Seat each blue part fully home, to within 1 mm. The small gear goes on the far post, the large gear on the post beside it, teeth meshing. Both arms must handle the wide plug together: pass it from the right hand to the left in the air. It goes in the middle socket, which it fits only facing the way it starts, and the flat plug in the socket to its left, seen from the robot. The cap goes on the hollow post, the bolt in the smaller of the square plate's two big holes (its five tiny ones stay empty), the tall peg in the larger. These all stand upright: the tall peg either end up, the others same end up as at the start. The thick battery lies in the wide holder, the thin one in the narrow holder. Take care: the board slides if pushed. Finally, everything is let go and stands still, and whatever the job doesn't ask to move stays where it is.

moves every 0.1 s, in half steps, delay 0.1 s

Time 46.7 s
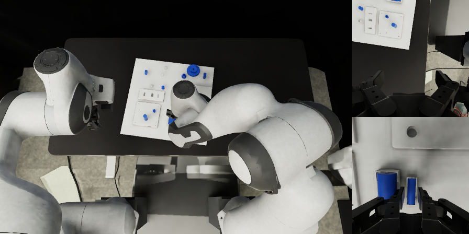C572 R508771334500600501599500487024e553620276 L440699317501600500502500400085e442617198

R500490500
R500482500
R489462515
R478448531
R465456548
R463472552498502500500
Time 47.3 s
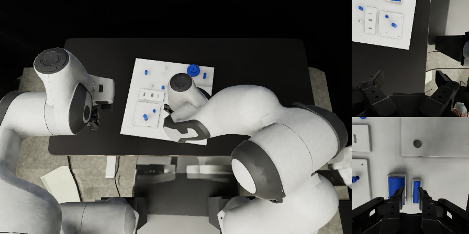C572 R504762338500600501599500486024e554619273 L440699317501600500502500400085e442617198

R465488550
R463492552
R461490556498502500500
R461492556
R463496556
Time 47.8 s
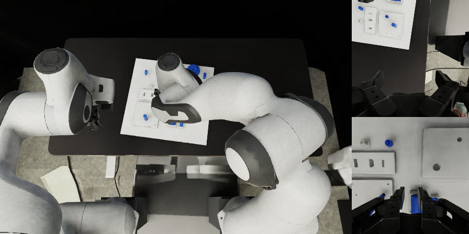C572 R494758354499600500599501485024e551623280 L440699317501600500502500400085e442617198

R463498556
R461498554500502498500
R461500556
R461502558
R463502558500502500500
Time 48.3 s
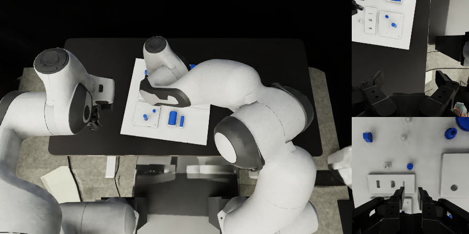C572 R485757367500600500599500484024e547631288 L440699317501600500502500400085e442617198

R463506558
R463506556
R461506554498502498500
R463510556
R465512554
